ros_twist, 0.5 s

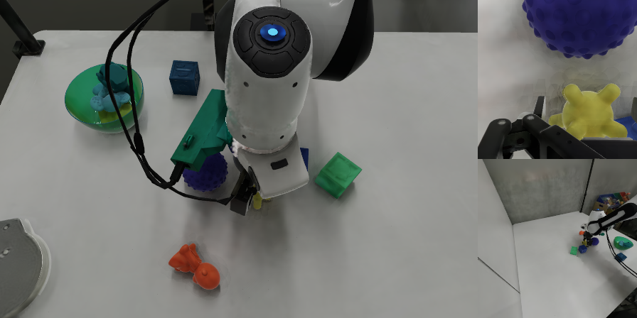R 695 -10 26, 0 0 -100, -91 42 0, 87. Camera 911 -43 556, -46 1 -89, 2 100 0

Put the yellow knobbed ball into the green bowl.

twist: {linear: {x: 0.001, y: -0.001, z: 0.000}, angular: {x: 0.00, y: 0.00, z: 0.00}}
gripper: {position: 0.087}
